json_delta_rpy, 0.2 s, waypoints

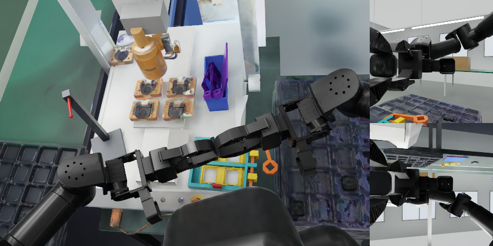R 366 -47 175, 0 100 -1, 0 1 100, 48. L 367 -26 176, 0 -100 0, 0 0 -100, 37. Camera -1 -9 967, 50 3 -86, -25 -95 -18

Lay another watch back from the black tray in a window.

{"right": {"position": {"x": -0.8, "y": 2.5, "z": 2.2}, "rotation": {"roll": 0.1, "pitch": 0.0, "yaw": 0.0}, "grip": 0.47}, "left": {"position": {"x": 0.5, "y": 1.5, "z": 0.0}, "rotation": {"roll": 0.3, "pitch": -0.4, "yaw": 0.0}, "grip": 0.00}}
